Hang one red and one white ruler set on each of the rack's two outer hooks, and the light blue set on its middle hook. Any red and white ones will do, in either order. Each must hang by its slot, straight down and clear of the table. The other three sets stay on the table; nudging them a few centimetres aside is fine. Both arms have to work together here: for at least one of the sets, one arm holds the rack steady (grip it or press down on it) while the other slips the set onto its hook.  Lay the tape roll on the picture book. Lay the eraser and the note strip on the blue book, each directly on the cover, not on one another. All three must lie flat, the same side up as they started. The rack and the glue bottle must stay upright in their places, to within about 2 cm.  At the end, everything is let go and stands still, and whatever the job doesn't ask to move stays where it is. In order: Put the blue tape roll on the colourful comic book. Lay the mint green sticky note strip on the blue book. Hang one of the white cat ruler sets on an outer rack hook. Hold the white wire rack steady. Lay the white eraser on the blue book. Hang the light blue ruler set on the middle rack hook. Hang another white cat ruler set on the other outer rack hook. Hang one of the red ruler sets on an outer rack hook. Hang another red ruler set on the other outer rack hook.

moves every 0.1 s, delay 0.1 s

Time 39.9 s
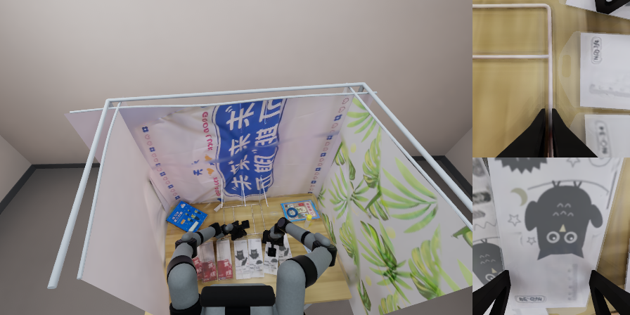C548 R545825376505600498402505519072e579715324 L507826391567574507510500400006e443726334

R499457499507498500500
R506452512516498498500
R505458511519497498500
R503466505519497499500
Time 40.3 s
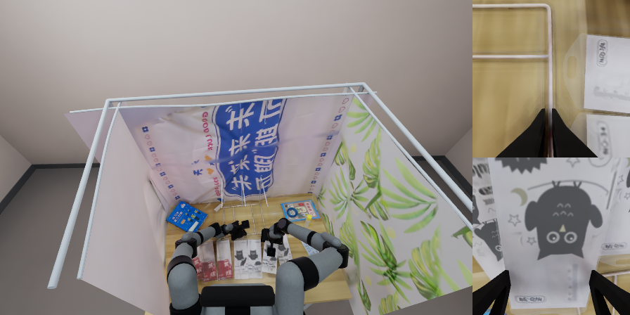C548 R542811375504599511401503516072e585706319 L507826391567574507510500400006e443726334

R501469505519496499500
R500470504519496499500
R500467509520496499500
R499467508520496500500
